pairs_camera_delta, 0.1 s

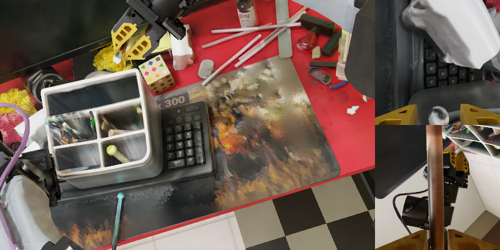R -99 -119 639, -68 65 34, 73 61 31, 10. L -263 98 755, -15 5 99, -22 -98 2, 27. Camera 735, -26 -47 -84

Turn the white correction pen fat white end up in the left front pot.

R: position x=-2 y=-2 z=-5 rotation rx=+0.4 ry=-0.7 rz=+0.1 grip=-10 | L: position x=+0 y=+0 z=+0 rotation rx=+0.0 ry=-0.1 rz=+0.0 grip=-1
